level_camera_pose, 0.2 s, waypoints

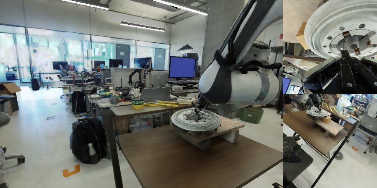R 261 194 600, -10 76 65, -91 19 -36, 3. Camera 358, 0 20 98, 100 -2 0
R565549400490576565409519464003

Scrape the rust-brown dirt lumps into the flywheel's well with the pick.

R563544396490576564409518464000
